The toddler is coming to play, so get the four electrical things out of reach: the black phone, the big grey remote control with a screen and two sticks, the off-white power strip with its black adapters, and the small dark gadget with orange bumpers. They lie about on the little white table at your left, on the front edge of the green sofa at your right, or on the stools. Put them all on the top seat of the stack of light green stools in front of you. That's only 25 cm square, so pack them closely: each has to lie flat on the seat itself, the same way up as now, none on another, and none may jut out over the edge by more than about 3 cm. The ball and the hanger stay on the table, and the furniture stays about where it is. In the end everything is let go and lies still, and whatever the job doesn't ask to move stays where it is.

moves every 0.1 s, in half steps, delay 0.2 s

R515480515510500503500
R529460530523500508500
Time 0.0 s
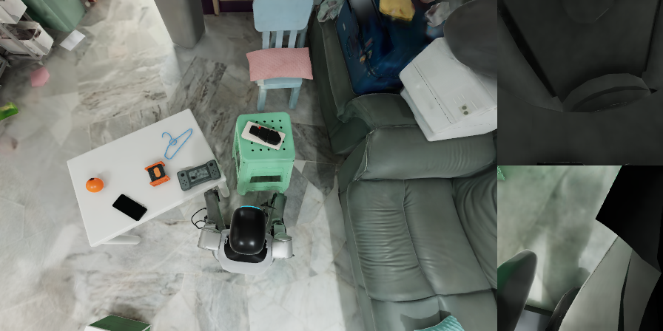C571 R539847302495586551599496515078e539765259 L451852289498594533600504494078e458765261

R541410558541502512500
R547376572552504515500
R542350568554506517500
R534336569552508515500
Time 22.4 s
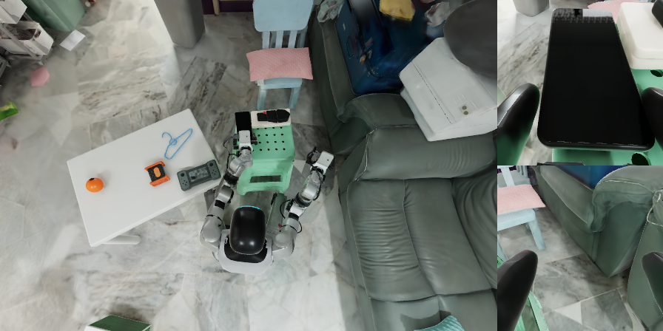C571 R588723344545528585588500453078e556738284 L499735372495541591600498506077e476730299

L451450468500500498500
L403462469500496498500
L367494476502494498500
L368522482502496498500
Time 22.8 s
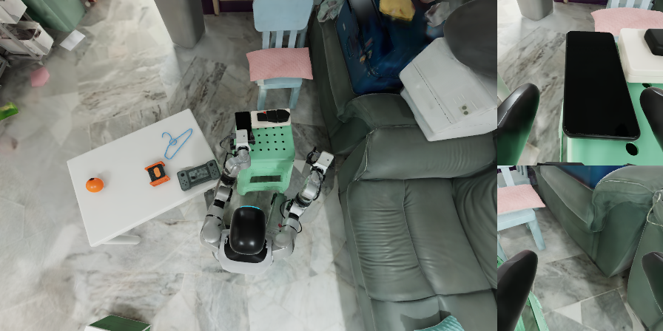C571 R588723344545528585588500453078e556738284 L493725368493540591600498508077e473729299

L366540484500494498500
L372542482500494498500
L369544476500494498500
L369546470500492496500
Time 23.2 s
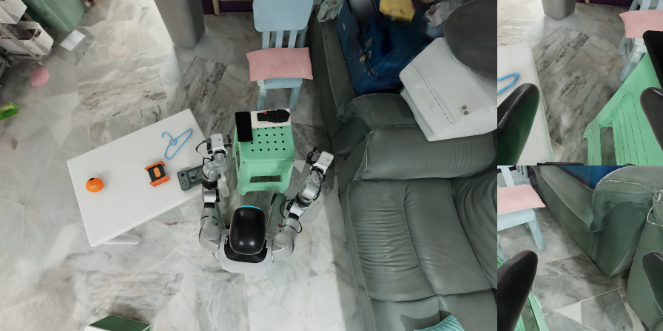C571 R588723344545528585588500453078e556738284 L466730365486541590599498516077e458736296

L370544464500492496500
L370542460500490496500
L369538454500488496500
L367536450500486496500
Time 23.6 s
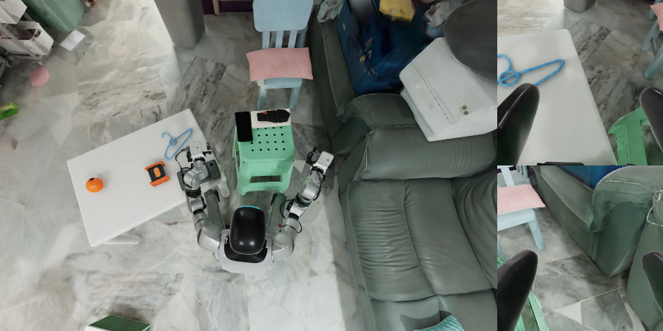C571 R588723344545528585588500453078e556738284 L441740359480543588597499522077e443742287

L362532444500484496500
L362534440500484496500
L359530433498482498500
L359528429500480500500
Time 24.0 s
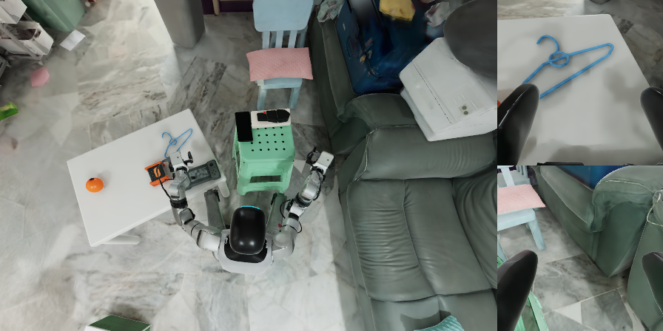C571 R588723344545528585588500453078e556738284 L418748349474546585595499530077e431743273

L373520431500482500500
L388516434502484500500
L415506450502488502500
L434502460502490502500
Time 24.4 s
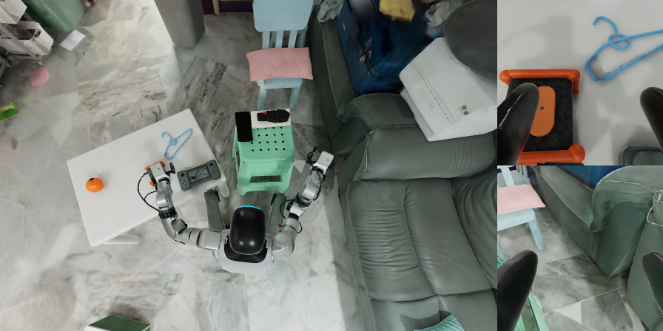C571 R588723344545528585588500453078e556738284 L398755338467549580592500538077e425741262

L462496477500494502500
L476496484
L485494491
L487496491
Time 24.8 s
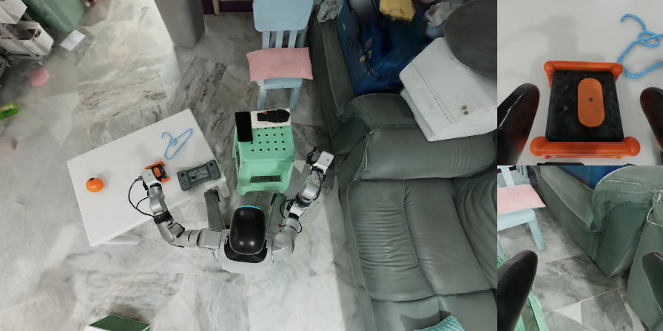C571 R588723344545528585588500453078e556738284 L387757332463549579590500543077e424740258

L487496491
L489496493
L491498493
L494498497
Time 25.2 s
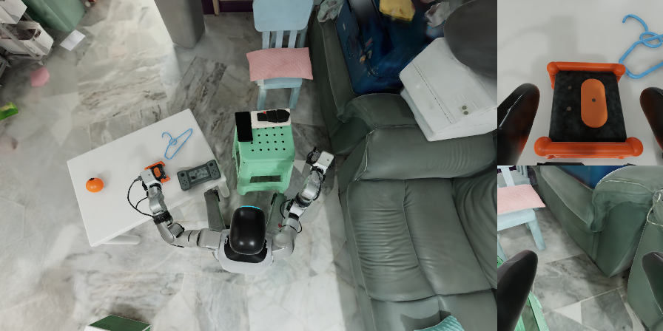C571 R588723344545528585588500453078e556738284 L387757331463549579590500543077e423739258

L496498498
hold
hold
hold
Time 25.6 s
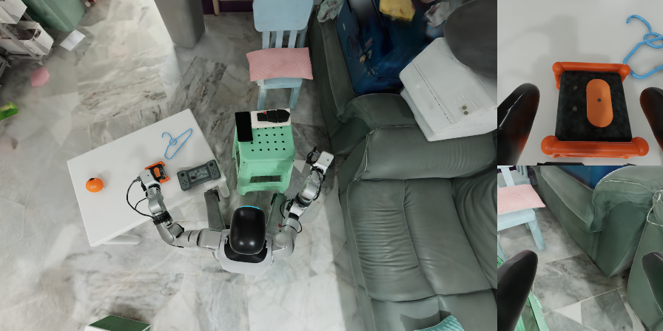C571 R588723344545528585588500453078e556738284 L386756331462549578590500544077e423739258

L497510512
L494520527
L491530535
L491534535
L492536523496500502500
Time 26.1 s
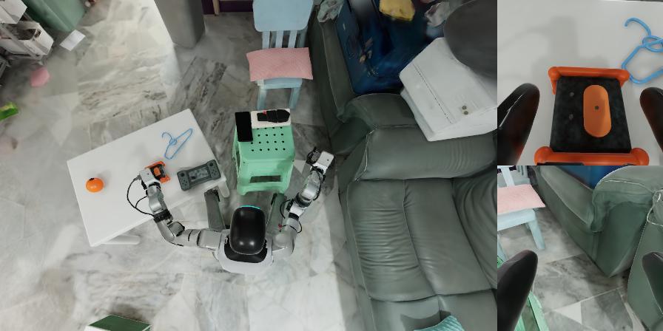C571 R588723344545528585588500453078e556738284 L385757334462548579590499544077e424739260

L495536512494500505500
L498532504
L502532504
L502530502
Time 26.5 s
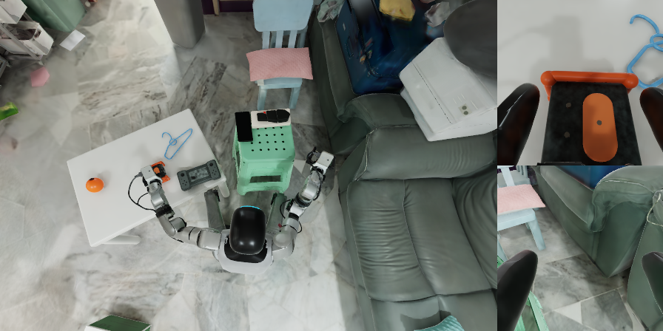C571 R588723344545528585588500453078e556738284 L384762338461548578590501544077e425739265

L504528504
L504520504
L504512504
L504508502
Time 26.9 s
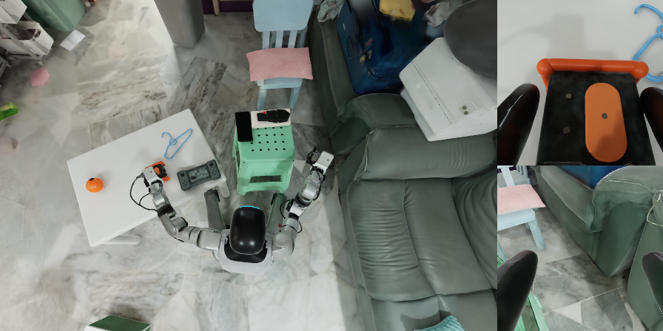C571 R588723344545528585588500453078e556738284 L383766338461548578590502544077e426741265

L506506501
L506506501
L506506501
L504504502
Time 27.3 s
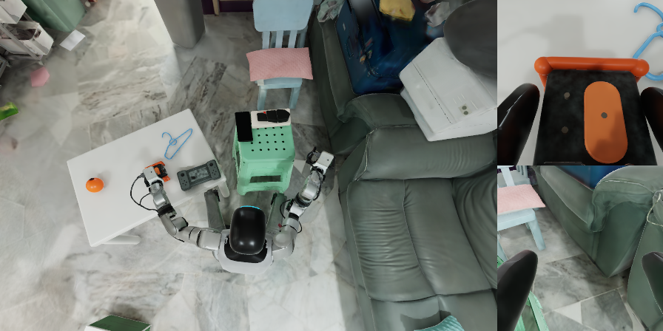C571 R588723344545528585588500453078e556738284 L383767338461548578590502544077e426741265

hold
hold
hold
hold
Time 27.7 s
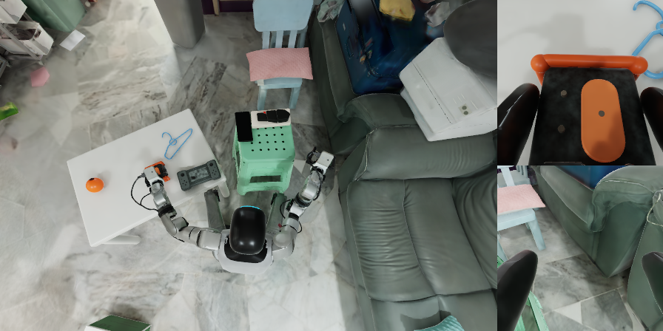C571 R588723344545528585588500453078e556738284 L384768338461549578590502543077e426741265

L500500500500500498472
L500500500500500500472
L500500498500500500476
L500500500500500500476
L500500500502500500476
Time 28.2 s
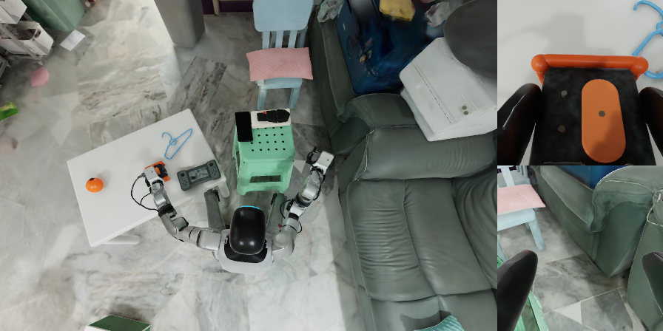C571 R588723344545528585588500453078e556738284 L384768338461549578590502543074e426741265

L502482496
L505464493
L518422498
L529380509506502499490
L560362539510506501490
L585370556510510499490
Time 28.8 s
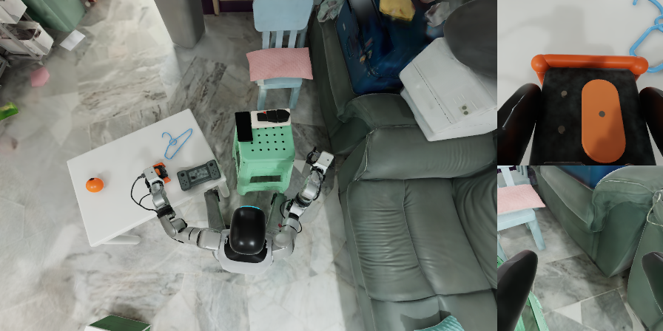C571 R588723344545528585588500453078e556738284 L386763336462552576590502544074e425740265

L611404570508512497490
L613424570506512501490
L623444571504512502490
L627452571504514504490
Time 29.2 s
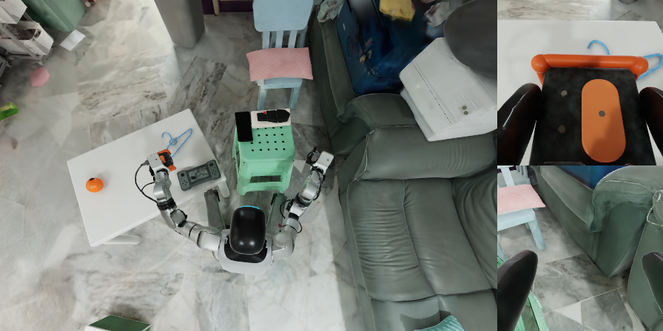C571 R588723344545528585588500453078e556738284 L401743347466549581592499539074e427735273

L631456568504512504490
L630452564504512504490
L636452558504510502490
L633452552504508502490
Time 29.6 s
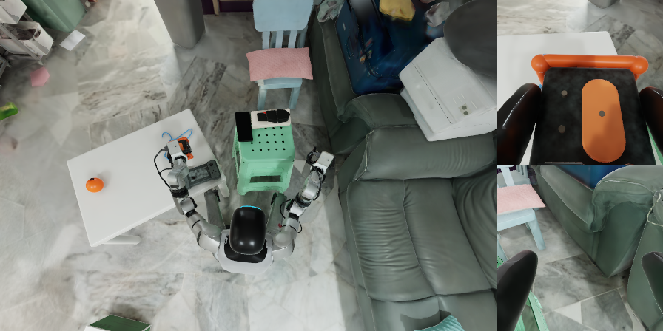C571 R588723344545528585588500453078e556738284 L424736360473547584595498531074e437733287

L635450544504508504490
L634448538504506504490
L641448531506506503490
L645448527506506501490
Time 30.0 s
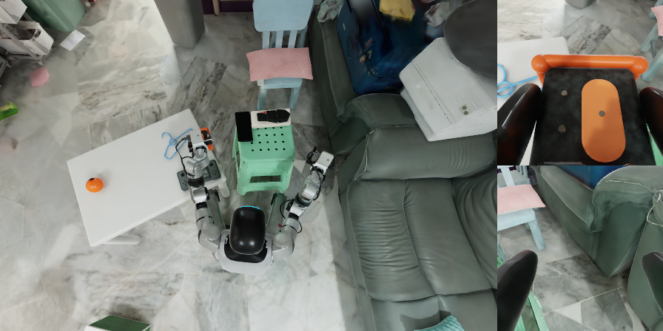C571 R588723344545528585588500453078e556738284 L449730368480548586597498524074e452729297

L648450517506508503490e583452512
L643450509508506503490
L649456500510506503490
L656460494512508501490
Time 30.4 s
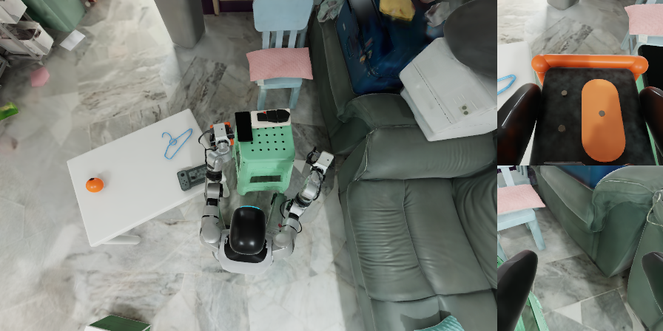C571 R588723344545528585588500453078e556738284 L474724372484547587598499519074e468722301

L647464483514506503490
L642468475516506503490
L630476470516506503490
L610476472518504500490
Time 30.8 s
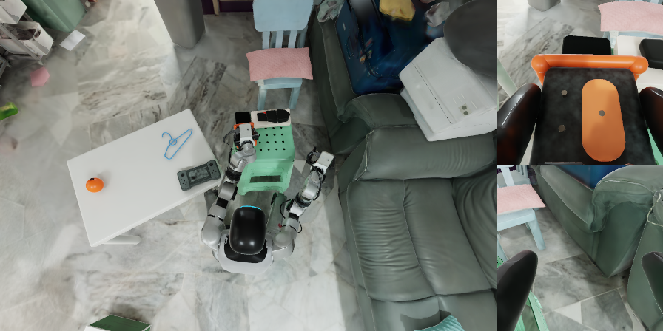C571 R588723344545528585588500453078e556738284 L502722370490547588599499512074e482716298

L576476479518502500490
L555476485516502501490
L530470493516500501490
L516466499514500501490
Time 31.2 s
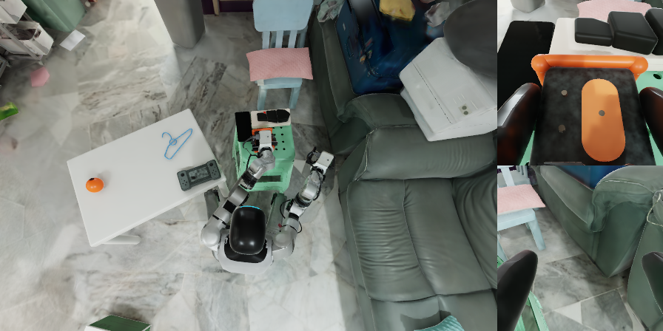C571 R588723344545528585588500453078e556738284 L521724365494544589600498508074e492712293

L506462501514500501490
L506460499514500501490
L508460499514502501490
L508462499512502501490
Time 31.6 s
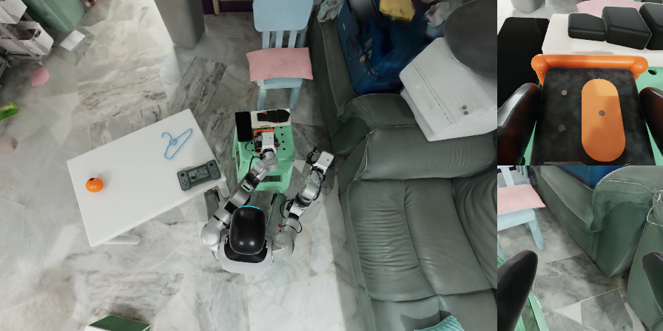C571 R588723344545528585588500453078e556738284 L522725364494544590600498508074e494710292

L506472499510502501490
L502482500506500501490
L502490500
hold
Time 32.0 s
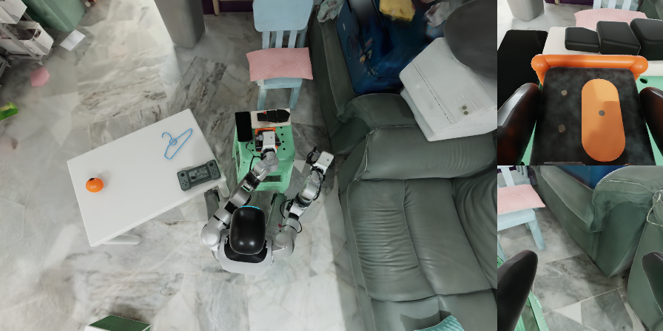C571 R588723344545528585588500453078e556738284 L523721364495540592600498507074e494710291

hold
hold
hold
L502508500496502498490
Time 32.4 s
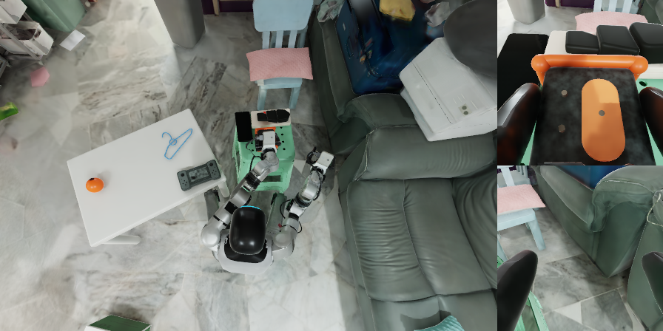C571 R588723344545528585588500453078e556738284 L523721364494539592600499507074e494710291

L502520498490504497490
L502526498488504495490
L502528496488504495490
L500526498492502497490
L500522498
L500512500
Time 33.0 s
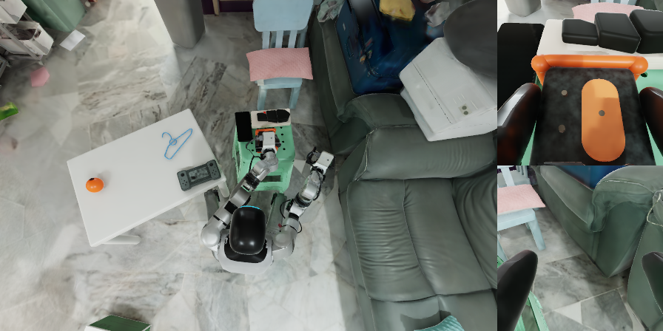C571 R588723344545528585588500453078e556738284 L524724364496543590600498505074e494711292

L502506498
L502504498e498508502
L502504498
L500504500
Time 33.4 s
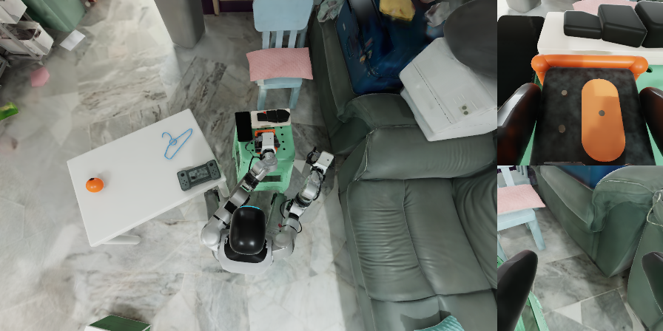C571 R588723344545528585588500453078e556738284 L523726364496544590600497506074e493713293

L500504500
L500504500
hold
hold
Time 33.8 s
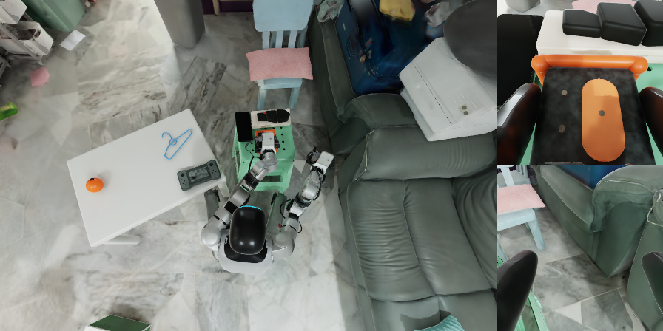C571 R588723344545528585588500453078e556738284 L523726364496544590600497505074e493713293

L500502500
L500504500
L500506500
L500508498
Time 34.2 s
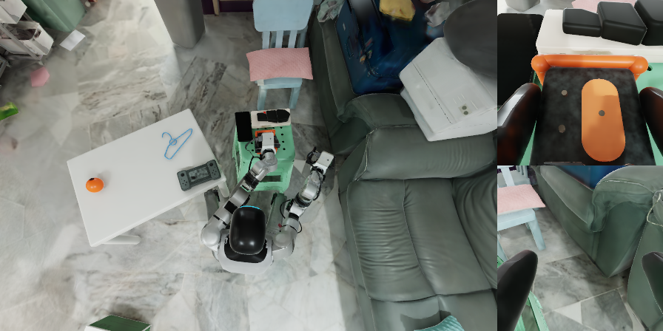C571 R588723344545528585588500453078e556738284 L523726364497544590600497505074e493713293

L500512498
L502514498
L502514498
L502518500
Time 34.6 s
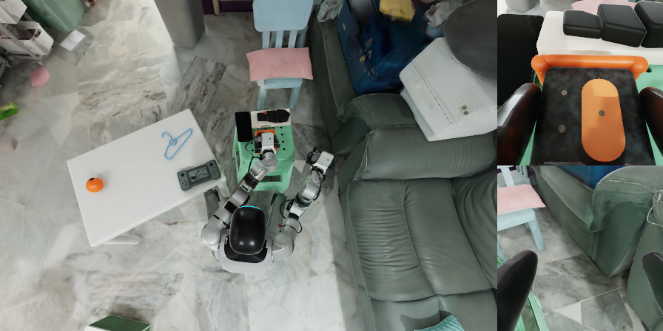C571 R588723344545528585588500453078e556738284 L523726364497543590600496506074e493715293

L502520500
L502522500
L502524498
L502526498
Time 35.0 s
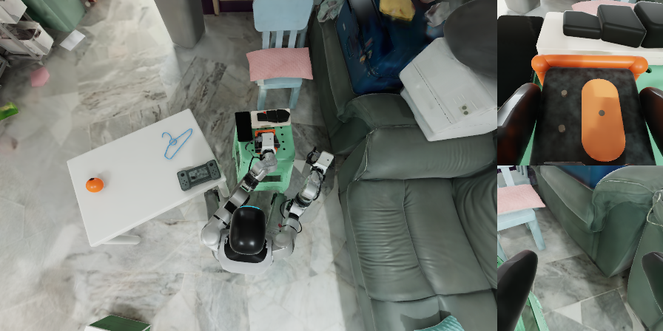C571 R588723344545528585588500453078e556738284 L523726364496543590600496506074e493715293

L502526498
L502526496
L502528496494502501490
L502528496494502503490
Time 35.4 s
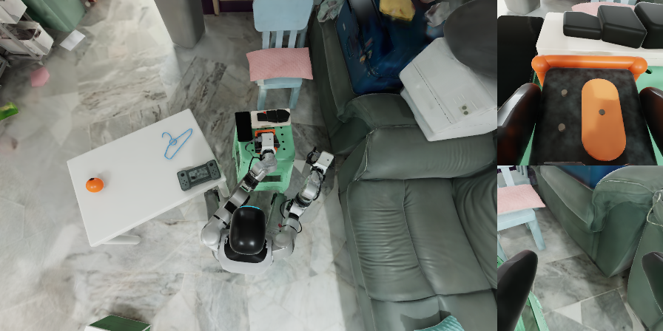C571 R588723344545528585588500453078e556738284 L523726364497542591600496506074e493716293

L502532496494502503490
L502532496492502503490
L500500500500500500490
hold
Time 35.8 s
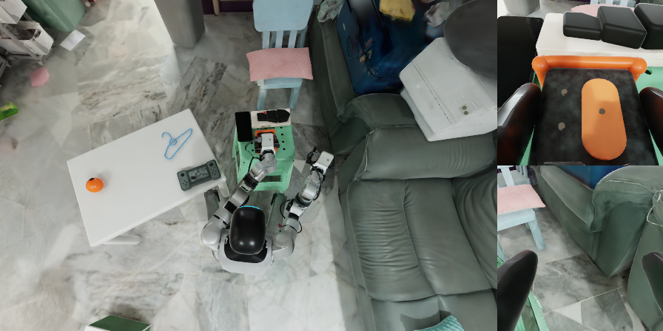C571 R588723344545528585588500453078e556738284 L523727364497541591600495506074e493717293

hold
hold
hold
L500502500500500500514
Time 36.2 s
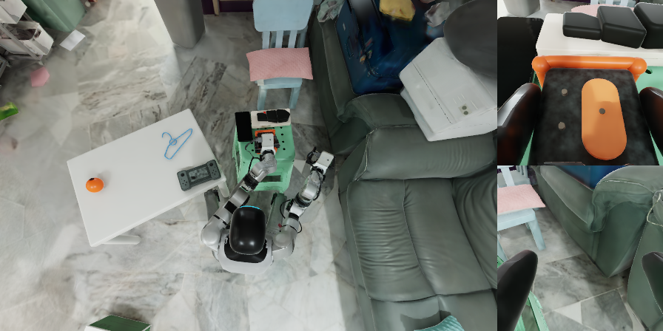C571 R588723344545528585588500453078e556738284 L523727364497541591600496505074e493717293

hold
hold
L500508500
L500508500
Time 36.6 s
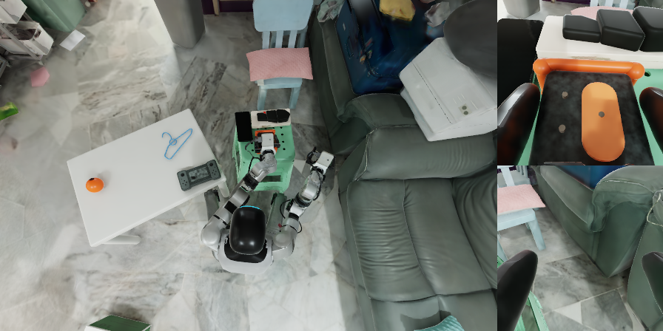C571 R588723344545528585588500453078e556738284 L523726364497540592600495506077e493717293

L498508500
L500504498
L500502498
L500504500
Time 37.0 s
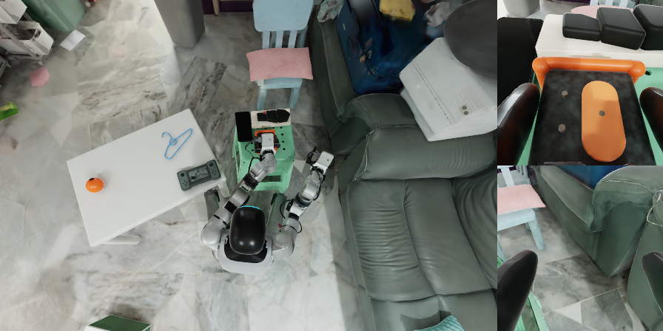C571 R588723344545528585588500453078e556738284 L523726364497540592600495505077e493717293

L500506500
L500506500
hold
hold
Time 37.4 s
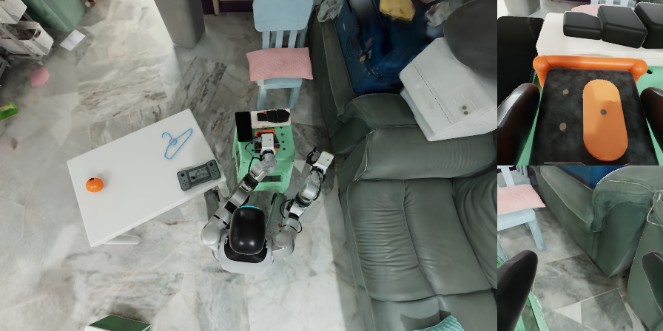C571 R588723344545528585588500453078e556738284 L523727364497541591600496506077e493717293

L501478492
L501456484
L502440478
L500436476
L464434477500498498500
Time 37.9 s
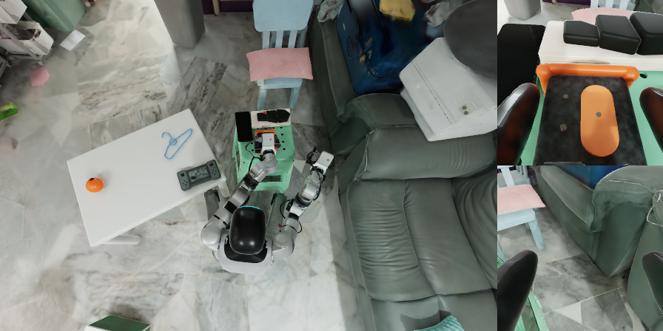C571 R588723344545528585588500453078e556738284 L523722363496540592600496506077e493716293

L428434478500494498500
L389472494502492498500
L372514504502492498500
L366548506504492498500
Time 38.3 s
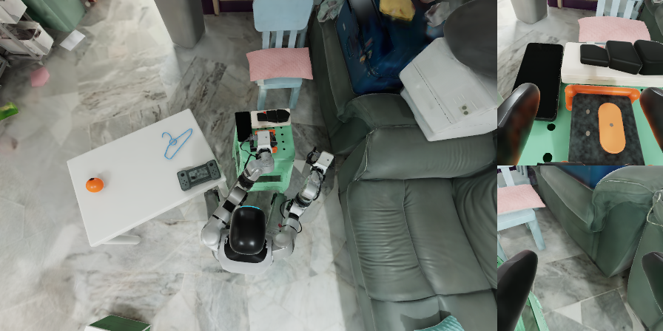C571 R588723344545528585588500453078e556738284 L515711360493539592599495509077e490716295

L369552500504492500500
L373558492504492500500e447582493
L376562483502492500500e444578485
L375570473500490502500
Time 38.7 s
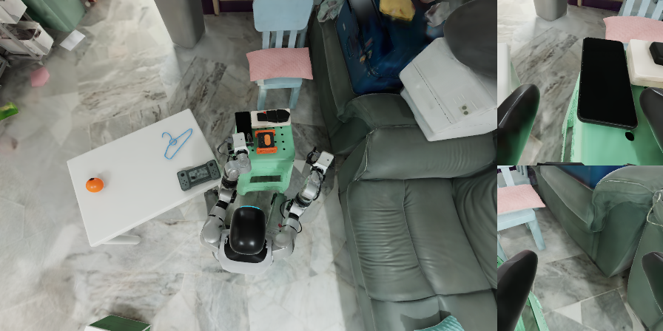C571 R588723344545528585588500453078e556738284 L490721361486540591598494517077e478731297

L377574469500490502500
L392578458498492500500
L391578452496492500500
L397576445494492501500
